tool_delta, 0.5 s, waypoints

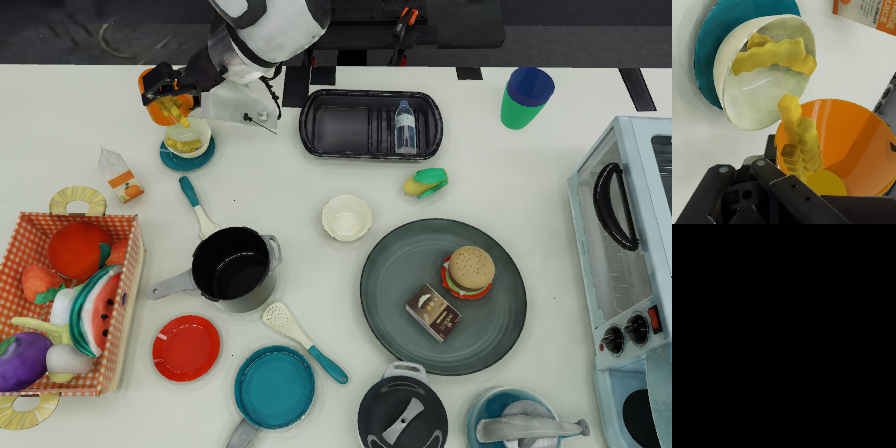R -289 662 567, -77 63 3, -59 -70 -39, 76. Camera 749, 0 89 45, 100 0 0

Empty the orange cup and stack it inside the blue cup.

R499503498498500498460
